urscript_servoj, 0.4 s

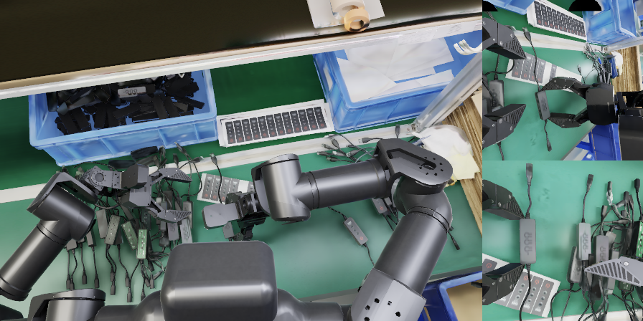R joints -75 -40 91 -137 -61 73 11, 256 -22 31, -3 27 -96, 98 21 3, 76. L joints 0 56 -15 -128 17 26 -62, 314 89 89, 2 -79 -61, -100 2 -6, 78. Camera 49 -32 1151, 32 -1 -95, -3 -100 0
servoj([-1.3098, -0.7062, 1.5899, -2.3980, -1.0667, 1.2823, 0.1871]) # right
rq_move(76) # right
servoj([0.0058, 0.9690, -0.2565, -2.2288, 0.2910, 0.4519, -1.0760]) # left
rq_move(70) # left

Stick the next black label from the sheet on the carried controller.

servoj([-1.3893, -0.8778, 1.6208, -2.4565, -1.0860, 1.2035, 0.2312]) # right
rq_move(91) # right
servoj([-0.2566, 0.8006, -0.5005, -2.1203, 0.1645, 0.5122, -1.1492]) # left
rq_move(72) # left
